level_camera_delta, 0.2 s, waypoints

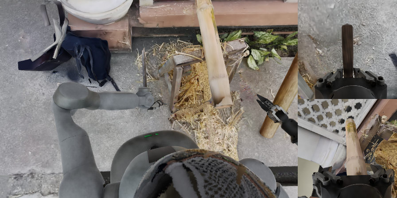R 430 662 188, -52 26 81, 50 87 4, 95. L -26 1099 346, 0 92 40, -100 -1 2, 25. Camera 1263, 0 96 27, 100 0 0

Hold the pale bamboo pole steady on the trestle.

R500500500500500500501 L504520504497496500475
